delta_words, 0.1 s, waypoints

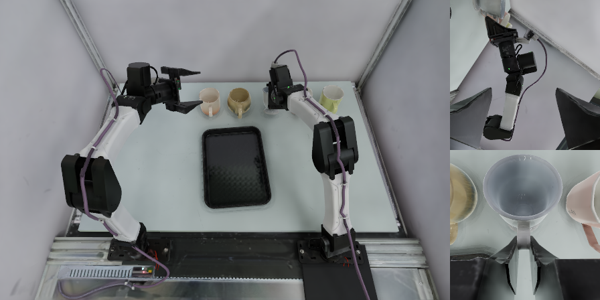R 177 841 719, 1 73 68, 100 0 0, 13. L -104 636 617, 72 37 59, -4 -82 57, 86. Camera 947, -2 86 52, 100 2 0

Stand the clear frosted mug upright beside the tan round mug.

R down 1 tipaway 0 close 13 L down 1 away 1 tipnear 1 tipleft 1 open 1
